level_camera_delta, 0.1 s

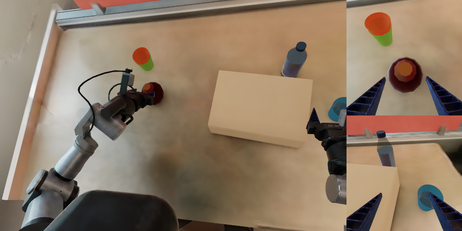R 309 819 249, 9 43 90, 100 1 -10, 92. L -334 865 402, 18 70 69, 97 0 -25, 80. Camera 993, -23 92 31, 97 24 0

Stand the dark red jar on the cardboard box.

R500500500500500500501 L506528526499500501501
